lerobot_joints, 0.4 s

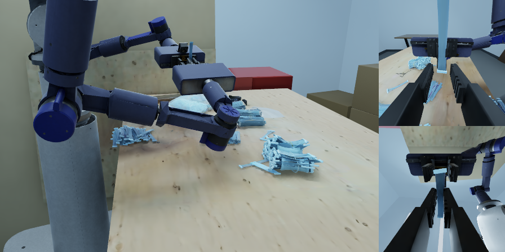R joints -102 106 100 -88 91 99 75, 363 -32 226, 8 96 28, -100 8 0, 8. L joints 69 88 -55 -88 -84 63 69, 365 -6 207, -8 -98 -18, -100 8 -1, 22. Camera -4 -915 365, 36 87 -33, 93 -38 0
{"right_j1.pos": -102.0, "right_j2.pos": 105.8, "right_j3.pos": 100.0, "right_j4.pos": -88.1, "right_j5.pos": 90.5, "right_j6.pos": 98.9, "right_j7.pos": 75.3, "right_grip.pos": 10, "left_j1.pos": 68.8, "left_j2.pos": 87.9, "left_j3.pos": -55.1, "left_j4.pos": -87.9, "left_j5.pos": -84.5, "left_j6.pos": 63.0, "left_j7.pos": 68.5, "left_grip.pos": 27}

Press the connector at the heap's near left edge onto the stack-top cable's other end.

{"right_j1.pos": -102.2, "right_j2.pos": 105.6, "right_j3.pos": 100.0, "right_j4.pos": -88.1, "right_j5.pos": 90.3, "right_j6.pos": 98.8, "right_j7.pos": 75.2, "right_grip.pos": 4, "left_j1.pos": 68.9, "left_j2.pos": 86.6, "left_j3.pos": -56.0, "left_j4.pos": -87.8, "left_j5.pos": -85.5, "left_j6.pos": 64.1, "left_j7.pos": 69.3, "left_grip.pos": 28}
